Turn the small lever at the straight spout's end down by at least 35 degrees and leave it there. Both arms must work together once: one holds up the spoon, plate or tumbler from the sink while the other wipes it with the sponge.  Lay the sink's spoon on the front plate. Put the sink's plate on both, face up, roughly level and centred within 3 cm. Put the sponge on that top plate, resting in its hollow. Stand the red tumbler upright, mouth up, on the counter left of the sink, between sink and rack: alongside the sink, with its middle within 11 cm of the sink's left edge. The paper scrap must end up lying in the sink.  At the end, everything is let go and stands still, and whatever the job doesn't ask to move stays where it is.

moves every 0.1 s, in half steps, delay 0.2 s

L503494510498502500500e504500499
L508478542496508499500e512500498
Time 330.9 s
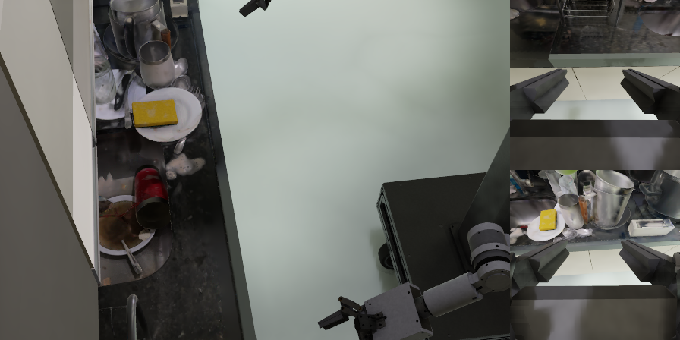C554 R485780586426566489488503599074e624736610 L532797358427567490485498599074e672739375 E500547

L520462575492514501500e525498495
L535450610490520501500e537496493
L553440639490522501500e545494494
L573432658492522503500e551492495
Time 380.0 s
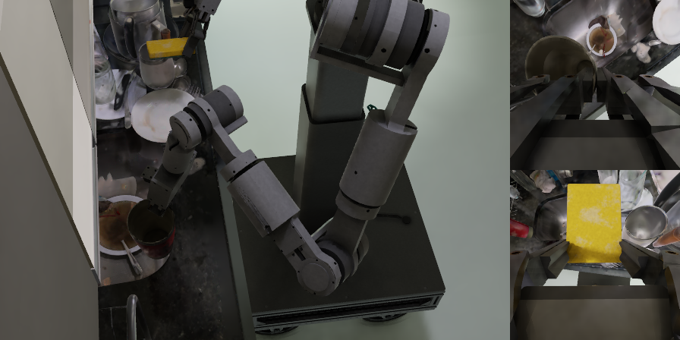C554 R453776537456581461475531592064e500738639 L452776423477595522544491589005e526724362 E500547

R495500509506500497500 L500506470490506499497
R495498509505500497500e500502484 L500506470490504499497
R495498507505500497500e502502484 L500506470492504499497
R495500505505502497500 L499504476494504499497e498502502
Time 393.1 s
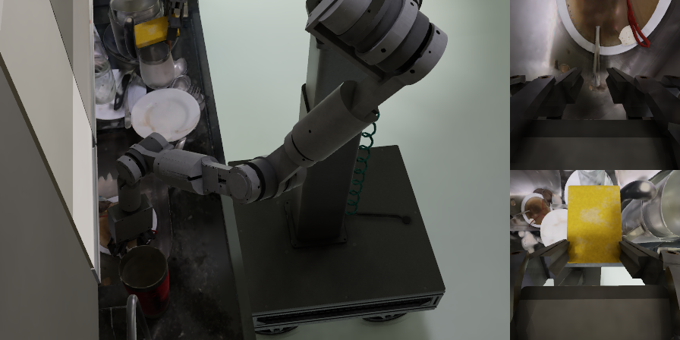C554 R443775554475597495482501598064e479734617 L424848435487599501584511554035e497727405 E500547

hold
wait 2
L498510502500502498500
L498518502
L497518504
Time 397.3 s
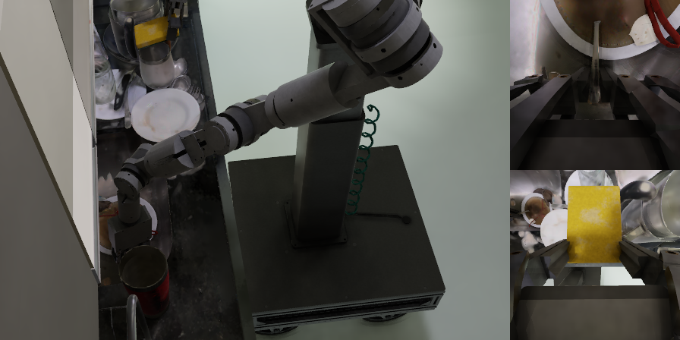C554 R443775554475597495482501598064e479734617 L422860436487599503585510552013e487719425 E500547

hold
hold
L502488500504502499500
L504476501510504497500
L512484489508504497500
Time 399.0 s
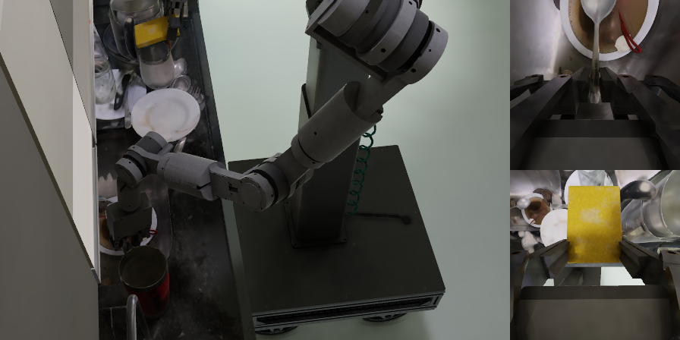C554 R443775554475597495482501598064e479734617 L424842437484598507585510552013e503730402 E500547

L504476499
L504474499499500504500
L504472499
L506472497497498504500
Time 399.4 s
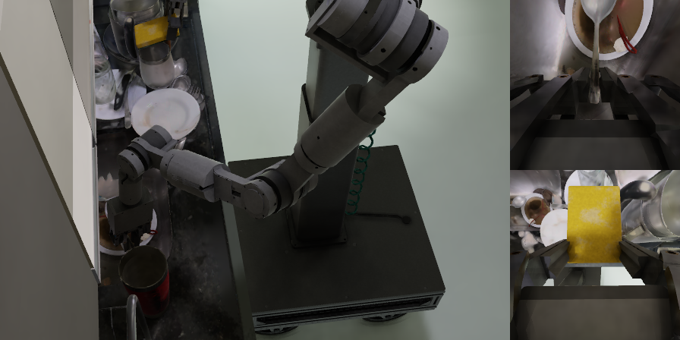C554 R443775554475597495482501598064e479734617 L424838437483598506585512552013e504730399 E500547

L504472499
L506474499
L504476499498498502500
L504476503
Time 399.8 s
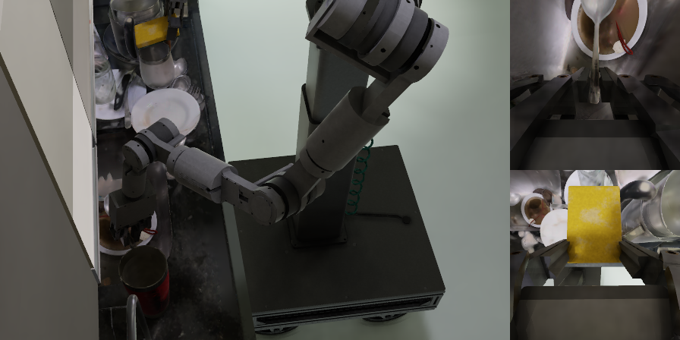C554 R443775554475597495482501598064e479734617 L425832437481598505584514552013e507731397 E500547

L507474507497500504500
L507474507
L509476507500498502500
L507474507500496502500
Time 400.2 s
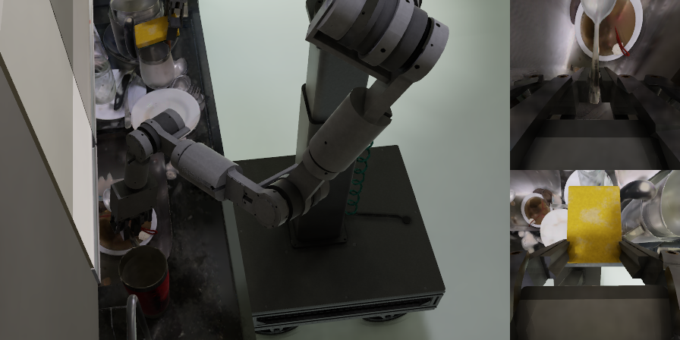C554 R443775554475597495482501598064e479734617 L426827438479598503583516553013e509731396 E500547

L507474507
L507480507498500502500
L509482511498498502500
L510482517
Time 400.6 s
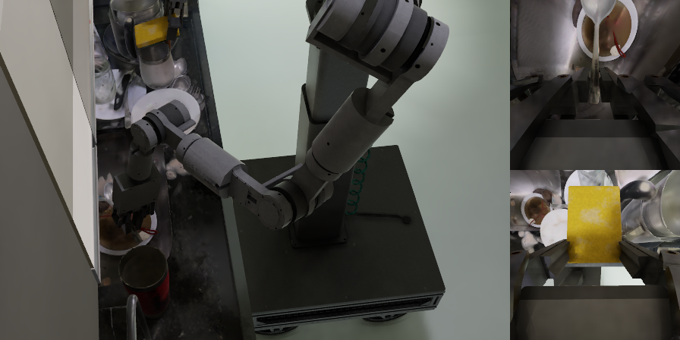C554 R443775554475597495482501598064e479734617 L427821439477597502582518554013e510732396 E500547

L509482519500498502500
L509482519
L511482520498498502500
L511482520
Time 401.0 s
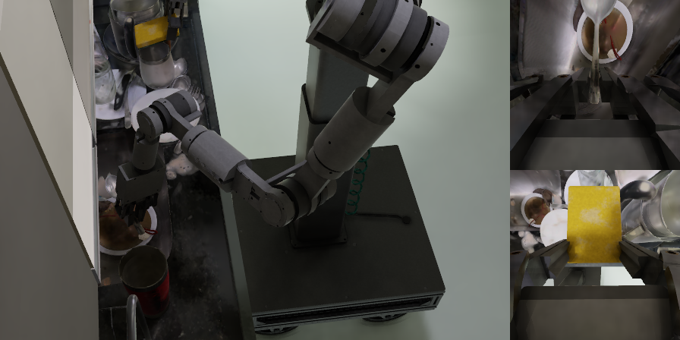C554 R443775554475597495482501598064e479734617 L429818442476597501581519555013e511733397 E500547

L510486516
L508490517500498500500
L509492521
L511492526500498500500
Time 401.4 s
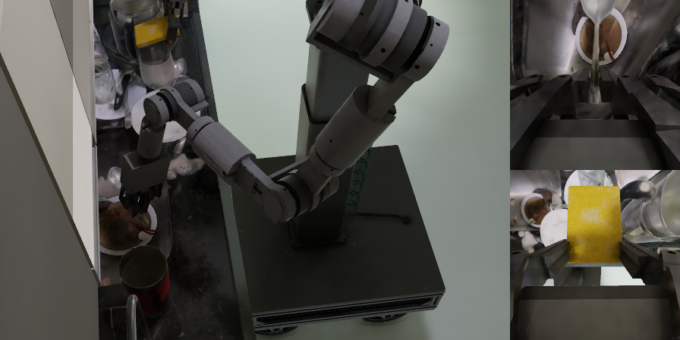C554 R443775554475597495482501598064e479734617 L432814446476597500580520556013e512733401 E500547

L511492526
L511490526500498500500e491498505
L511490526e490496501
L511490524500498500500
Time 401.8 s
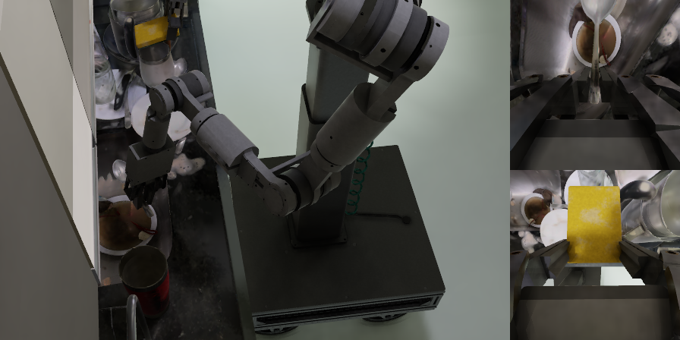C554 R443775554475597495482501598064e479734617 L434813451476597499580520557013e513734403 E500547

L509492521
L509494521
L511494524
L511492526500498500500e489496505
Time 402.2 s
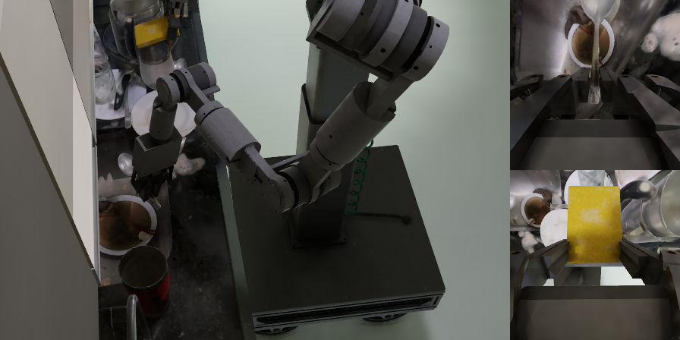C554 R443775554475597495482501598064e479734617 L437812455477597499579520558013e512733405 E500547

L511492526e485494504
L509492525500498500500
L511494526
L510492528
